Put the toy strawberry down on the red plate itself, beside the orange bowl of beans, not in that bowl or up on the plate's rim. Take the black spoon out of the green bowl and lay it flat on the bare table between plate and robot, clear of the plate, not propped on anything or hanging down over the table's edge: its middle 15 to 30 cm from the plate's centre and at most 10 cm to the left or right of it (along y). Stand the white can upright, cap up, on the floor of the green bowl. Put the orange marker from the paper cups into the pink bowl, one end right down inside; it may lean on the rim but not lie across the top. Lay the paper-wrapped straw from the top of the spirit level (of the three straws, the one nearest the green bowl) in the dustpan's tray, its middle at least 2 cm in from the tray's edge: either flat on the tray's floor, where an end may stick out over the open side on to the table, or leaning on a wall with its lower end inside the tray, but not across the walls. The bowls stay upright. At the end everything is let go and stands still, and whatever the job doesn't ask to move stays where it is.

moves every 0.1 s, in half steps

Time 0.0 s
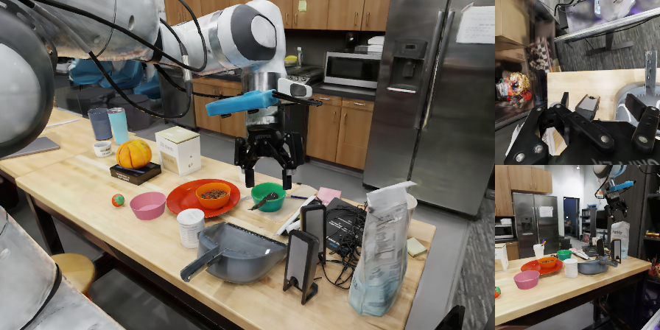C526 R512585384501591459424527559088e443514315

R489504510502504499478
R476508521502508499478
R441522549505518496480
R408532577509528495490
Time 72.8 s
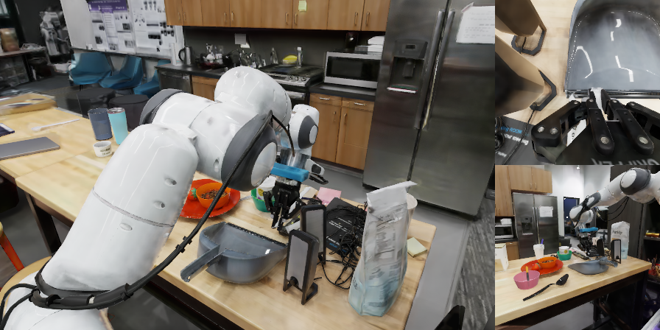C526 R520646436472587458417500556015e488546363

R458504447
R439506424
R424510406506504498490
R417510391505504496490
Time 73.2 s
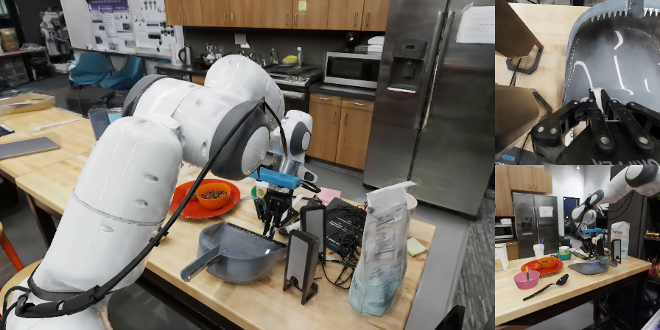C526 R512647426471586457417500556015e484538357

R415510397507504495490
R412510406507504495490
R415512434508506493490
R418512459508506493490
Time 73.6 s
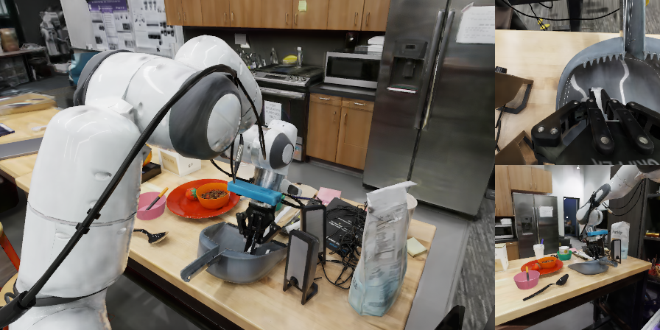C526 R500649414471586458418500557015e476528350

R421514481510508492490
R423516498511510494490
R441518502511508494490
R456520503509506495490
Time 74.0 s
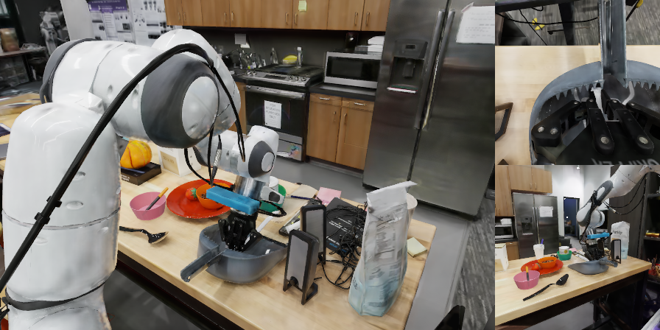C526 R488652410471587460420501560015e469524346

R473520503509504497490
R485518505508502497490
R493512509508502497490
R496508512508502497490
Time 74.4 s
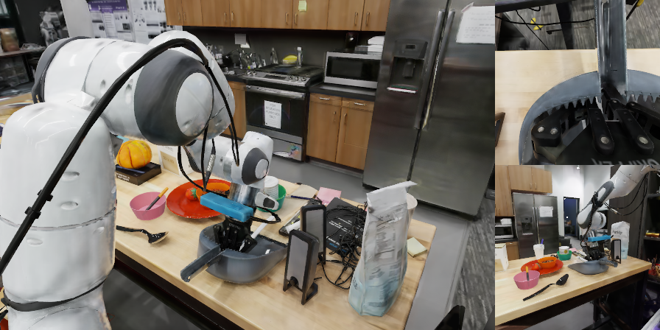C526 R485654408472587461421502561015e468523345

R497504516508502497515
R498502518508502499515
R498500520508502499515
R500500519508500499508
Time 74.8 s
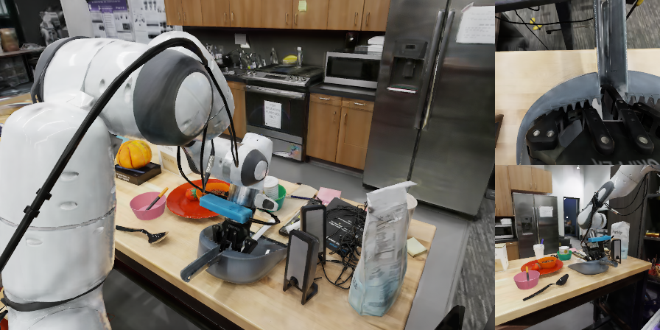C526 R485655408471588461421502561030e468523345

R500500519506500498500
R500498519506500498500
R499498515
R498498513
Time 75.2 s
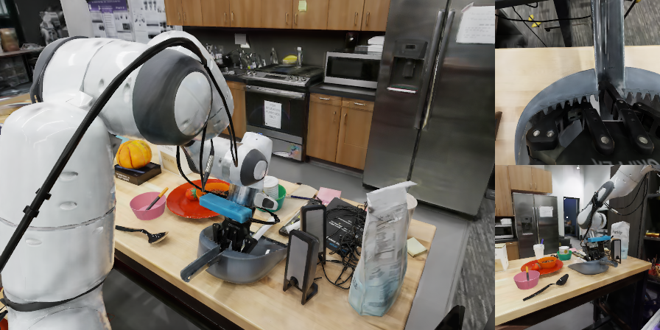C526 R485655409472589463421501562030e468523345

R500498506
R501500504
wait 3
R506488506
R511476513
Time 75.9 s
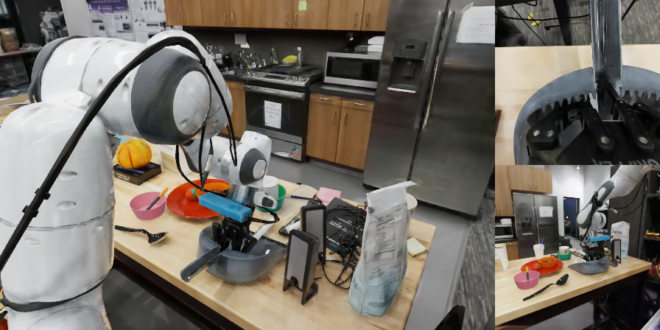C526 R485654410473589464421501562030e467523345

R520446527
R528418537
R532398542499500503540
R535392545497500503540
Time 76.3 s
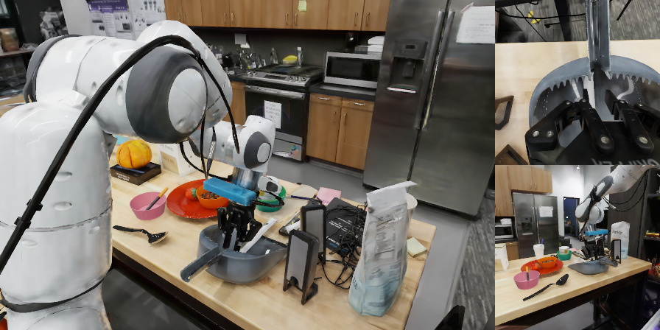C526 R489644416473590465422501562037e466522344

R527412535497498503540
R521436524496498506540
R510466511496498506538
R505484502496498506530
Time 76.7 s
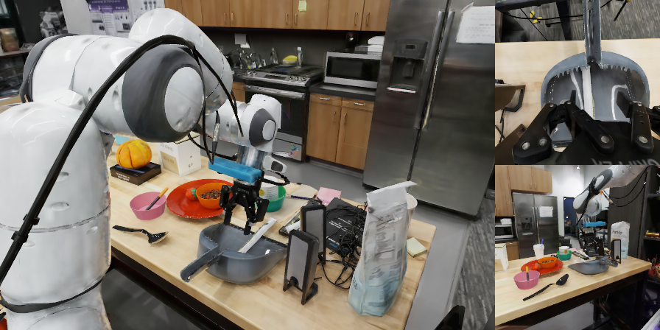C526 R492635420474590466422501562067e466522344

R502496499496498506521
R501498497496498506513
R501498497496498506500
R501498497496498506500
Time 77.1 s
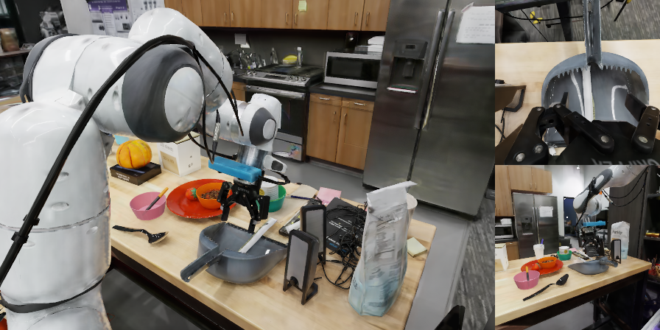C526 R492634420474590465421501562088e466522344

R502500499496498506500
hold
R501502504
hold
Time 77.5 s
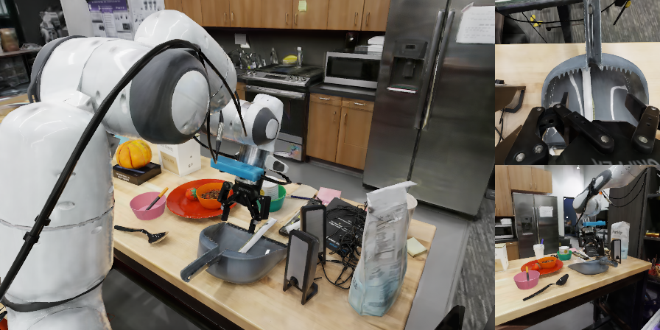C526 R492634420472589464421500561088e467523345

hold
hold
hold
hold
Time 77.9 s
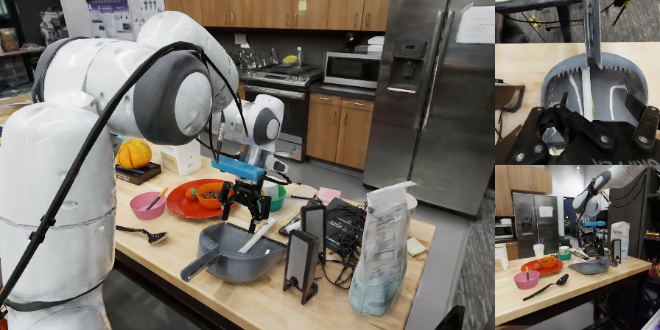C526 R492635420471588463421500561088e468523345

hold
hold
hold
hold
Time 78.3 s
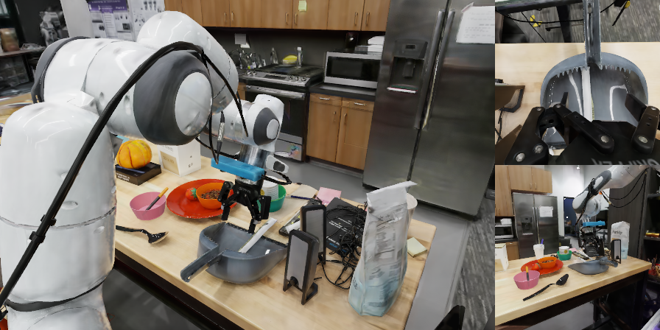C526 R492635420471588463421500561088e468523345

hold
hold
hold
hold
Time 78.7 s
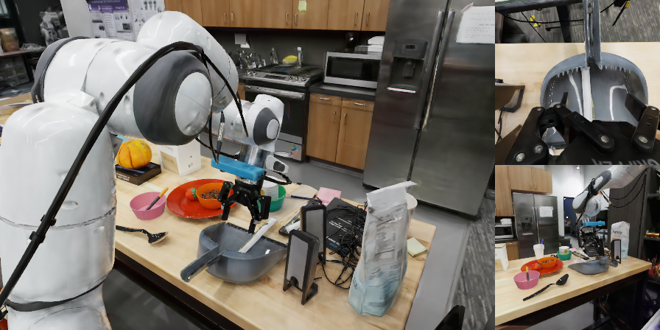C526 R492635420471588463421500561088e468523345

hold
hold
hold
hold
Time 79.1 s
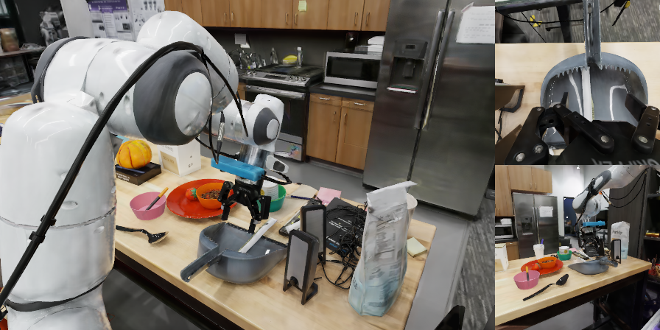C526 R492635420471588463421500561088e468523345

done
